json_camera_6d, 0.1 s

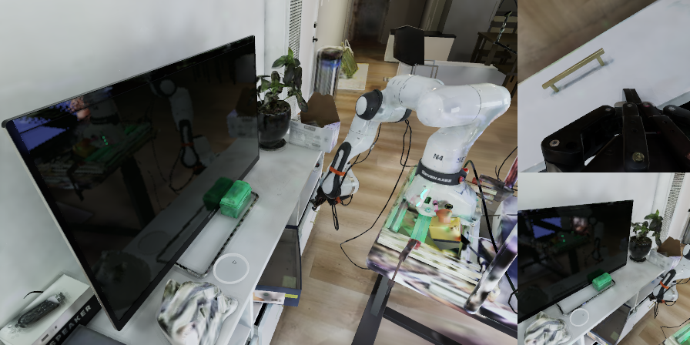R 304 195 1568, -27 73 62, -78 21 -59, 1. Camera 1301, 0 -83 -56
{"arm": {"position": [0.304, 0.195, 1.568], "rotation": [0.561, 0.648, -0.515, -0.781, 0.208, -0.589], "gripper": 0.001}}

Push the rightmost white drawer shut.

{"arm": {"position": [0.311, 0.192, 1.564], "rotation": [0.559, 0.655, -0.508, -0.780, 0.207, -0.591], "gripper": 0.016}}
